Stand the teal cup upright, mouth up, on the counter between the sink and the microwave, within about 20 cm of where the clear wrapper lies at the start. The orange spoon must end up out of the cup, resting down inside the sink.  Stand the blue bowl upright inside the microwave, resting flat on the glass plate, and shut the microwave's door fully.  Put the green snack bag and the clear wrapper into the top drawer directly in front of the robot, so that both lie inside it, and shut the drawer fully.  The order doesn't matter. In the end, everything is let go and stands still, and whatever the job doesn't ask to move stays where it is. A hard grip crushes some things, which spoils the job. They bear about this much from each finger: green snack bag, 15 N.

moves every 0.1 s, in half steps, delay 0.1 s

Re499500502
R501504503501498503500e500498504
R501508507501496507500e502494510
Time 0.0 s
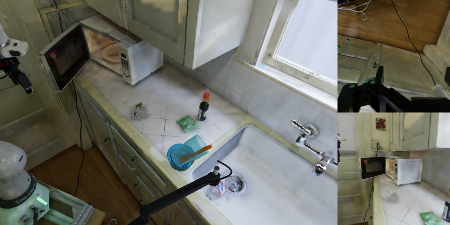C545 R349648429498600504419497558088e344569308

R502514514500494513500e501490519
R504518522501492519500e503486529
R507522531503490524500e503482538
R512526538506488528500e506478544
R516530542508488531500e507476551
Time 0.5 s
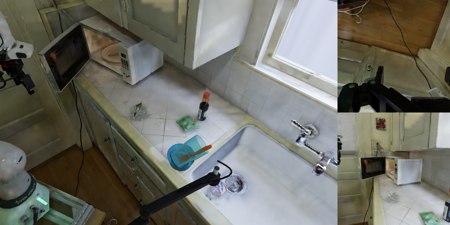C545 R349651431489599504417489555088e344567311

R521534547511488535500e511476557
R528536551515488537500e513474561
R537538555517490536500e518474566
R546538558522492536500e522474570
R557542559525496534500e526476572
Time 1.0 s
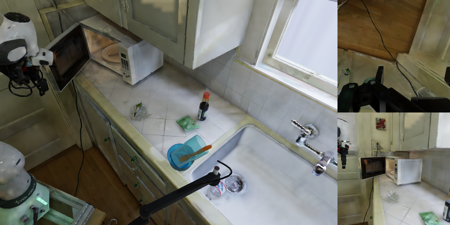C545 R354657439468594510419467548088e346563320

R569544558529498531500e529478574
R583550557531502527500e535480577
R597554553535506523500e539482577
R610560544535510518500e543484577
R624566535536514512500e546488576
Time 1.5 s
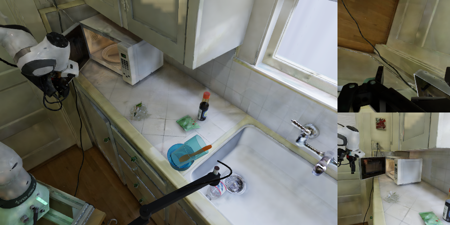C545 R369666448453583528427445541088e352560333

R635572523535518507500e552490574
R643578511534520500500e555494572
R649584494532524494500e559498569
R653590478528526490500e562500566
R655596459522528484500e564504563
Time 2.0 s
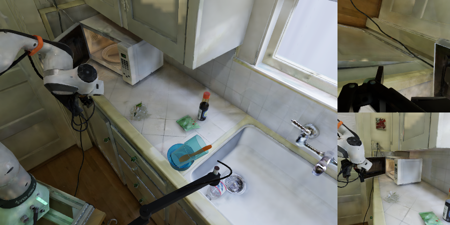C545 R395680449457575551434436539088e361559345

R652602442516528481500e566508559
R645604425512528477500e565510557
R637606409506528476500e565514552
R628608393500526473500e566516546
R616604382495526475500e566518541
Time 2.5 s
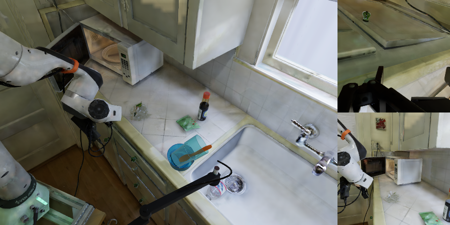C545 R421699434477575563434441547088e372560354

R601602375491524475500e565518536
R588596370488522476500e562520532
R573590369485518476500e558520528
R559582369482516479500e553520523
R546576373481514481500e551520520
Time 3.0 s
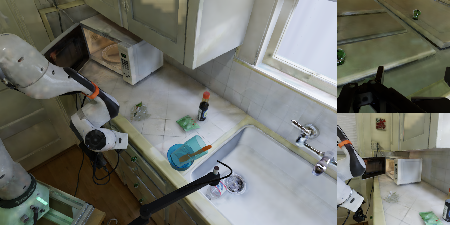C545 R436716410497581559435454560088e383563359

R535566381481514484500e544518514
R527556392482512486500e541518512
R520548405483508489500e534516509
R515538420485506490500e528512508
R512528438487504491500e521510504
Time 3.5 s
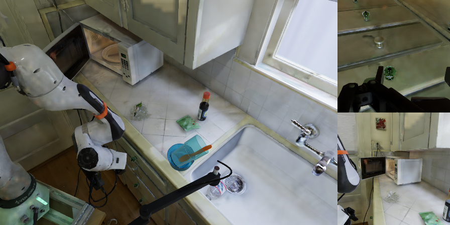C545 R440727391506586550437465569088e390566362

R509518457490504493500e514506503
R507510474494502495500e506504501
R506504485
R507500490
R507498490
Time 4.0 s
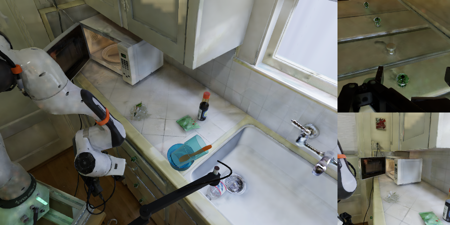C545 R441729386508588547438467571088e392567362

R507498490
R506498492
R505498496
R504498497
R503498499
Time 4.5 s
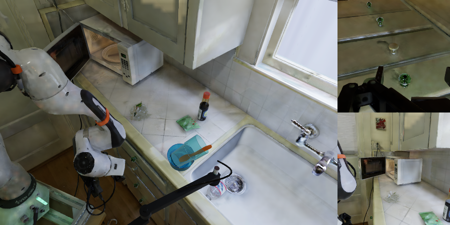C545 R441729385509588546437469571088e392567362

hold
hold
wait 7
R519510524503500499460
R536524544504502497460
R548534559504500497462
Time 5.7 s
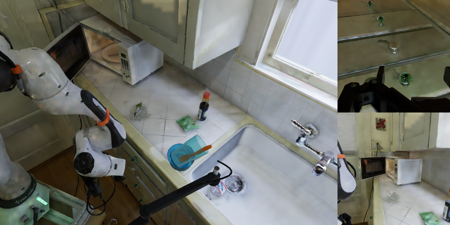C545 R443729386511588547438470572077e393568363

R550552573503500499472
R544562575502498501481
R540566570502498501490
R531562561
R522550545
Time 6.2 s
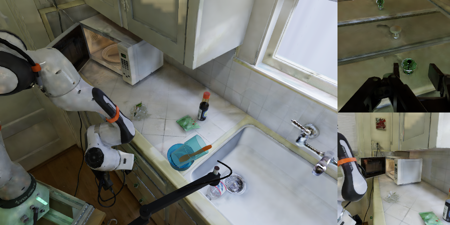C545 R452734396515586548438470572048e399573369

R515546537
R510542532
R507540533
R503536529
R499534529
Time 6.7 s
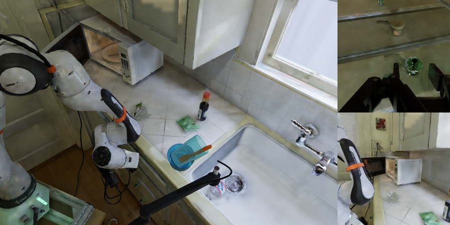C545 R456738400515587548438471573048e403578374

R497534528
R497534528
R497536528
R498534526
R495530522
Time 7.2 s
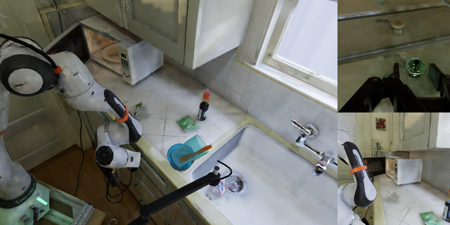C545 R457741402515587548438471573048e405580376

R494526520
R493522519
R491518518
R491518518
R491516518
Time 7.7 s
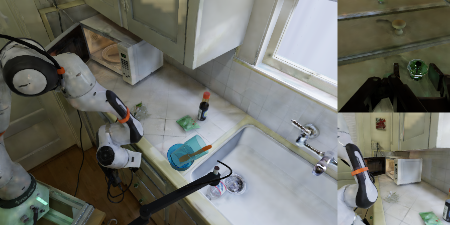C545 R457742403514587548438470572048e406581377

R491516513
R494512508
R498508504
hold
hold
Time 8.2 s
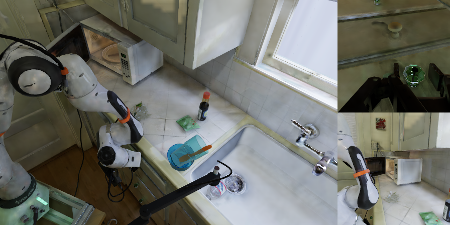C545 R456744405513587548437469571048e406583379

R503496499
R501496498
R501496498
R499496497
R499496497
R499496497
R499496497
R499496497
R499496497503500499460
R499496497503500499460
R499496497503500499460
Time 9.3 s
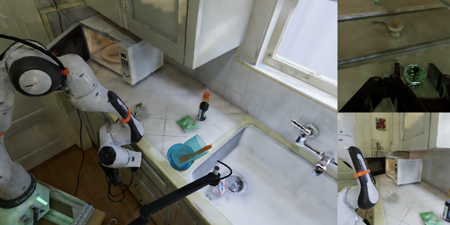C545 R456744405513587548437469572037e407583379

R499496497500500500464
R500496496500500500471
R500496496500500500471
R500496496500500500471
R499496497
R499496497
R499496497
R499496497
R499496497
R499496497
R499496497
R499496497
R499496497
R501496498
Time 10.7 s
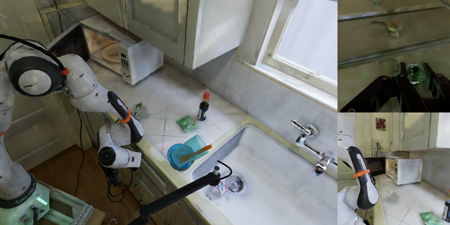C545 R456744405513586549437469571029e407583379

hold
R503496499
R503496499
R503496499
R503498499
R503498499
R504498500
R481498481496498503490
R458498460495496506490
R442498447494496508490
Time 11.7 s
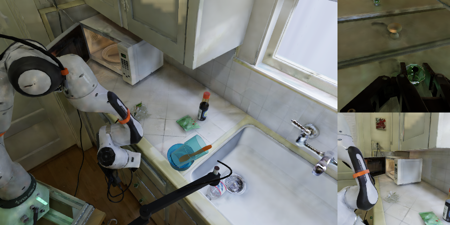C545 R454744403512587548437469571029e406582378

R429498434491496509490
R422498428490496511490
R419496426487496511490
R437496443491496509490
R438496441489496508490
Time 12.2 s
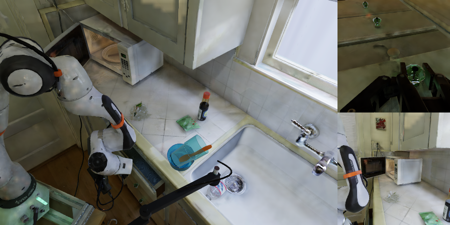C545 R441744392505589545437468571029e404579374

R437496440489496508490
R430496434488494510490
R443496445489496508490
R437496443487496507490
R437496440487494507490
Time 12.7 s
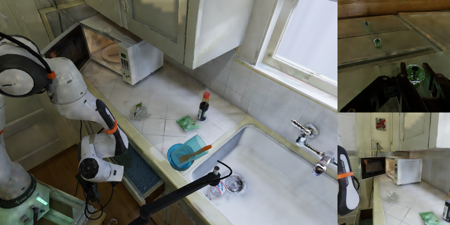C545 R431744383499591541438467571029e403576371

R435496439487494507490
R441496444487494507490
R447496450488494505490
R455496456488494505490
R463496463489496503490
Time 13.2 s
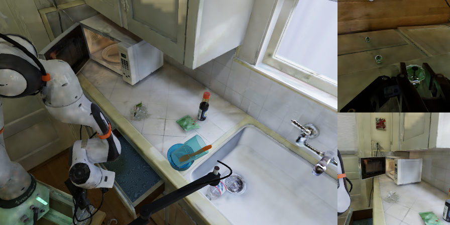C545 R421744374494593537438467571029e402575369

R469496468492496503490
R474496473492496503490
R476496476492496503490
R478496477493496501490
R480496478493496501490
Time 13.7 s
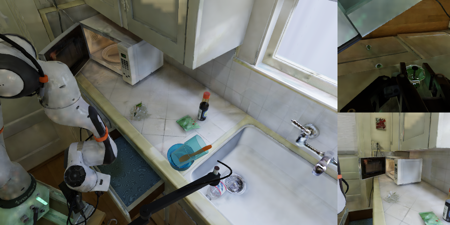C545 R416744370491593535438467571029e402574369

R480496478493496501490
R483496480493496501490
R486496484493496501490
R490496488493496501490
R494496490494496499490
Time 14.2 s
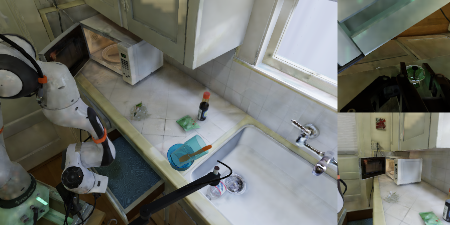C545 R414744368490593535438467572029e401574368

R495496493494496499490
R495496493494496499490
R497496494496496500490
R498496495
R501496498
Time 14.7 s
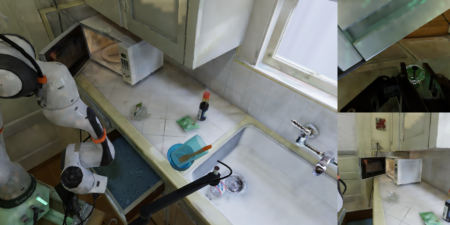C545 R413744367489594533437468571029e401574368

R504496500
R507496504
R507496504
R507496504
R507496504
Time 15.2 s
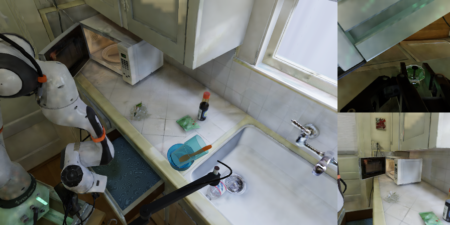C545 R413744367489594532436469571029e400574368

R507496504501502498521
R507496504501504498521
R507496504501504498521
R503500506502504501515
R495512504501502503506
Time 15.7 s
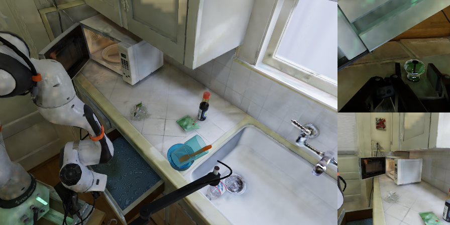C545 R415741367492594532436470571050e399572367

R493520501
R492522498
R494522499
R496520500
R500516504
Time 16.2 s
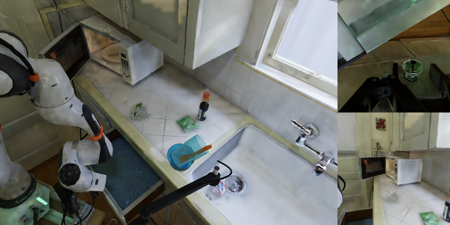C545 R413742366491594532437470571050e399572367

R504512505
R506508505
R512462495508500506500
R515416485513500514500
R525368479517496524500e370410351
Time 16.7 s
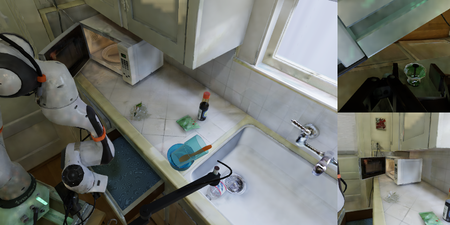C545 R414743366486594532437467570050e398572365

R532328478519496528500e328402316
R522346484517498520538e339414337
R523336474516488522538e339430351
R527332465513476523536e355448380
R532340469514466521527e386466411
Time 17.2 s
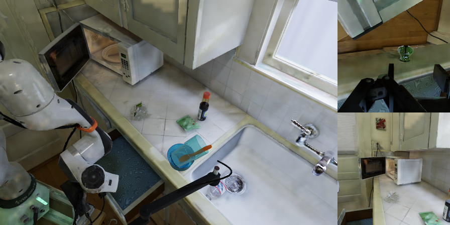C545 R419723363467587537439451562070e386563350

R538354475511458517518
R530376520508460506510
R521394563501464498500
R508416588499472493500
R498430596497476489500
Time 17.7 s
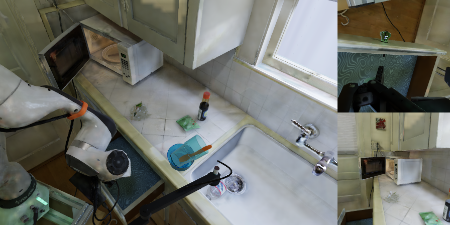C545 R426701368455583533430444544088e374560341

R492440588497482489500
R493452562497488489500
R496452559498490490500
R499450563499492488500
R501448575498492486500
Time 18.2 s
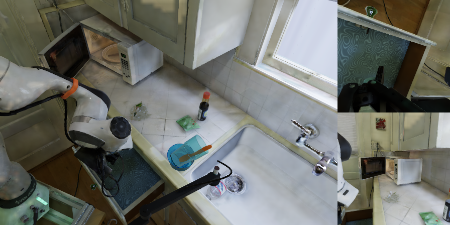C545 R426695383456585528423448538088e368559341

R501452564500494487500
R502452571500494487500
R504452574501494485500
R507450582501492485500
R507458569502494488500
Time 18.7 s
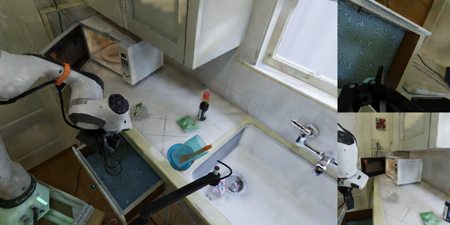C545 R425688397459588524418453533088e365559341

R508458572503494486500
R510458573501496485500
R510454580502494483500
R510458568501496485500
R510458571501496485500
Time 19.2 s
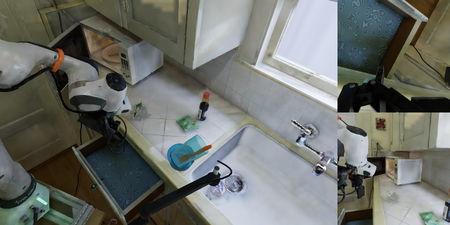C545 R425682412463590521414458528088e364559343

R511456574501496485500
R514454582501494485500
R514462568502494488500
R517464572500494487500
R518466575500494487500
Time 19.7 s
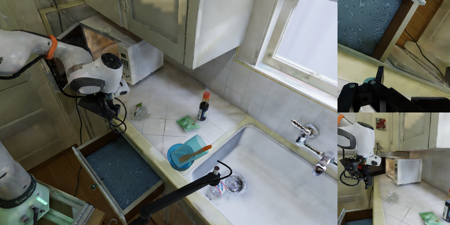C545 R424675425467592520410463524088e364559345

R520462583498494486500
R520468569498494486500
R522466570498494486500
R524464571497494485500
R525460578498492483500
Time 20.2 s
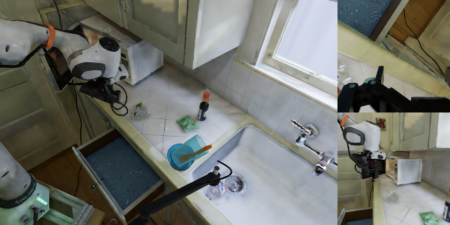C545 R424670440471594519408467519088e366559350

R525466565497492485500
R527468566495492484500
R532468569496492482500
R534464578494490481500
R532468564495492484500
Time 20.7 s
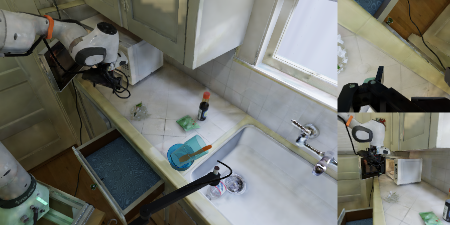C545 R425665454476596517405474514088e370560356

R551488558493490483500
R569508549491488479500
R587522550489488478500
R573518538491492482500
R577530525493492483500
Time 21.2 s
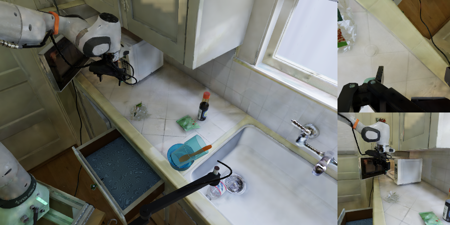C545 R432667464483598512402482507088e375563365

R583538509493494483500
R593546499492492480500
R584536494493494483500
R589538490495492484500
R593540490495490484500
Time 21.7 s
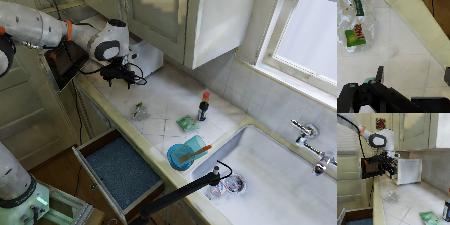C545 R441677466488599507401488506088e382567373

R597540487493490483500
R590534488495490484500
R582528489497490485500
R574522491498490487500
R568514490498490487500
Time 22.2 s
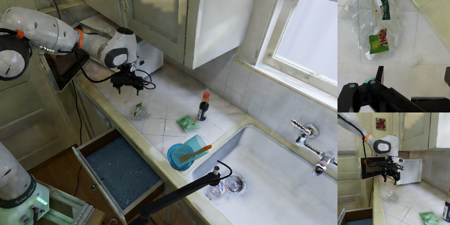C545 R451687465493600502400493502088e387571378

R563508492498492487500
R558502492498492487500
R552498491499494488500
R550496490499494488500
R550496490500494491500
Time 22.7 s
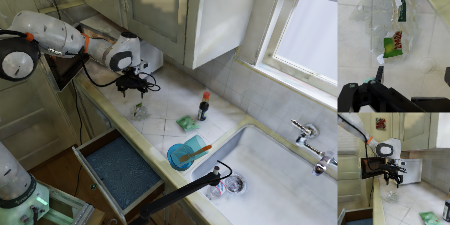C545 R456691464495600500400495501088e390574381

R548494489500494491500
R548494491500494491500
R543490491500494491500
R540486492500494491500
R536484492500494491500
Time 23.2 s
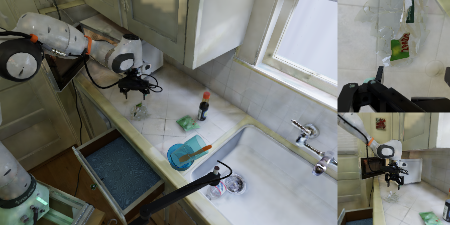C545 R458693464496600499400496500088e391575382

R536482492502494492500
R534480491502494492500
R534480491502494492500
R528482490501496494500
R517486493
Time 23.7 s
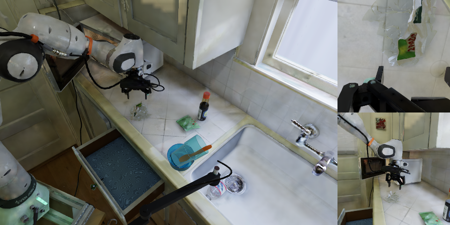C545 R462692464499600500400499498088e391575382

R505492496
R496494498
R494496499
R492496498
R492498498
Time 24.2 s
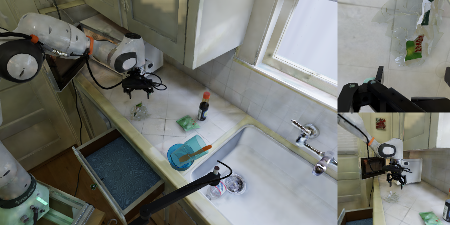C545 R463691463500600500400500498088e392575382

R492500498
R493502496
R493502496
R494502495
R496500495
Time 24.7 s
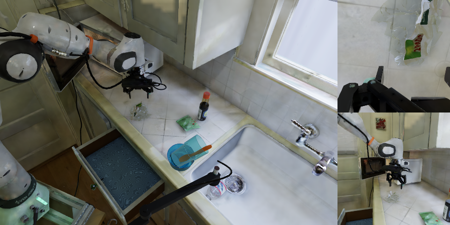C545 R463691463500600500400500497088e391575382

R496500498
hold
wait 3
R498524499500498500500
R498542499500496500500
R498556499501494498500
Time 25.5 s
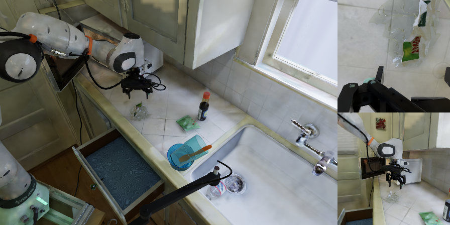C545 R462692463499600500400499497088e391575382

R499560502501492498500
R503546504500492500500
R506540505500494500500
R508534506
R510532507
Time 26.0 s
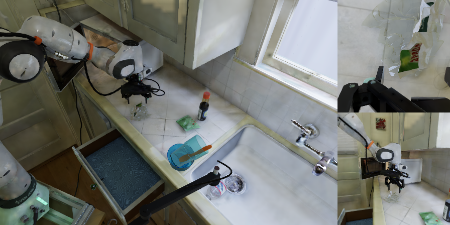C545 R460699462499600500400499495088e392576383

R510528507
R510528507
R510528507
R510530507
R510532507
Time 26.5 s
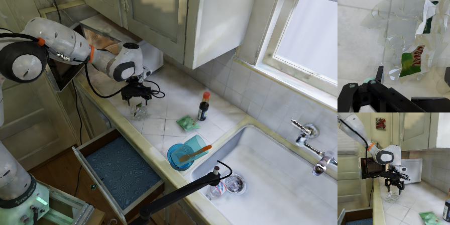C545 R461702462500600500400500494088e393577384

R510528507
R510522507
R510516507
R507512508
R508510506
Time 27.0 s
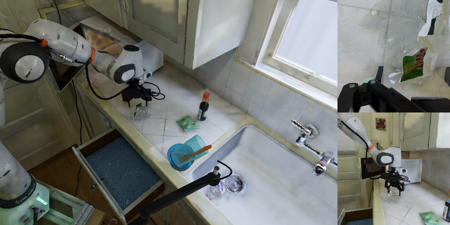C545 R461704462500600500400500494088e394578385

R508508506
R508504506
R506500505
R506498505
R503498504
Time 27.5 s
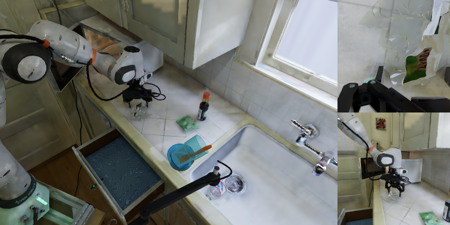C545 R461705463500600500400500493088e394579385

hold
hold
hold
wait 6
R498498499499500502460
R498498499500500500460
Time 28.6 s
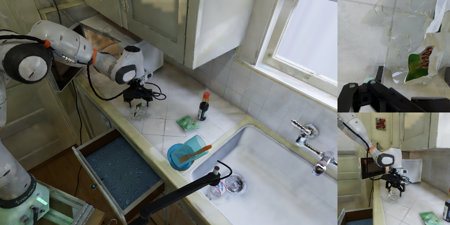C545 R462705463500600500400500493086e394579386

R500498500500500500460
R500498500500500500460
R499502497500500500460
R498502499500500500460
R498502499500500500460
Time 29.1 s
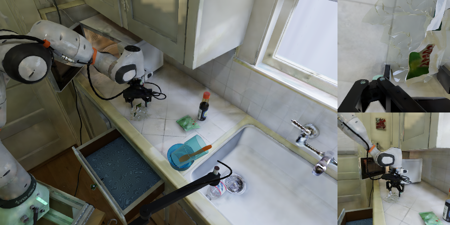C545 R462705463500600500400500493071e394579385

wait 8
R494478495
R491456491
R473446470
R453438451
R438438434
R425448418498492499490
